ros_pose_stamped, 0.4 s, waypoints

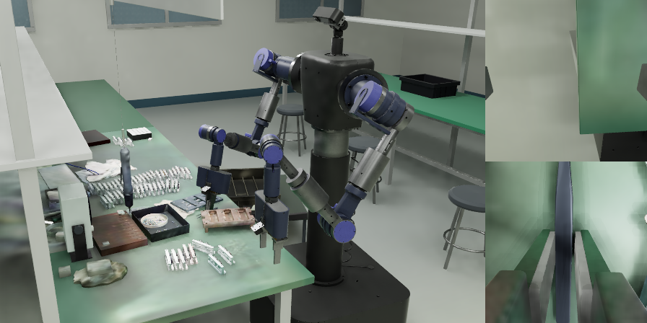R 433 -117 15, 20 12 -97, 53 -85 0, 11. L 417 482 143, 1 -1 -100, 3 -100 1, 90. Camera 936 1678 903, -32 -88 -34, -94 34 0
right_pose: {position: {x: 0.4331, y: -0.1166, z: 0.0153}, orientation: {x: -0.955, y: -0.273, z: -0.116, w: 0.032}}
right_gripper: {position: 0.0109}
left_pose: {position: {x: 0.4166, y: 0.4820, z: 0.1427}, orientation: {x: 1.000, y: 0.017, z: 0.003, w: 0.003}}
left_gripper: {position: 0.0897}

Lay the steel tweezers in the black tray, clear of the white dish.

right_pose: {position: {x: 0.4329, y: -0.1172, z: 0.0542}, orientation: {x: -0.954, y: -0.273, z: -0.118, w: 0.033}}
right_gripper: {position: 0.0075}
